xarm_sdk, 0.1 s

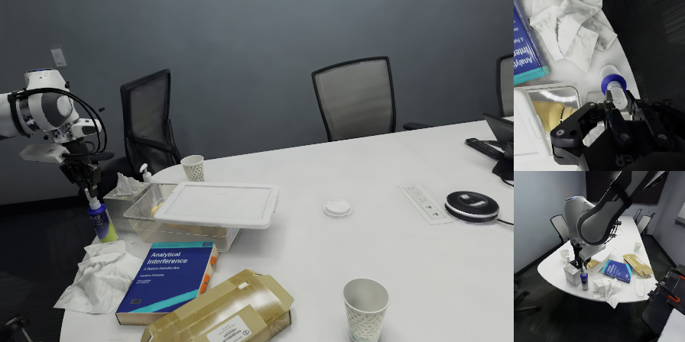R 541 360 193, -1 -1 -100, -17 98 -1, 25. Camera 124 -537 635, 72 52 -46, 53 -84 -11
arm.set_servo_cartesian([541.0, 360.1, 193.0, -179.2, -0.6, -170.1])
arm.set_gripper_position(240)

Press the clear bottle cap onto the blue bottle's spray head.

arm.set_servo_cartesian([542.8, 361.4, 183.1, -179.7, 0.0, -170.0])
arm.set_gripper_position(2)
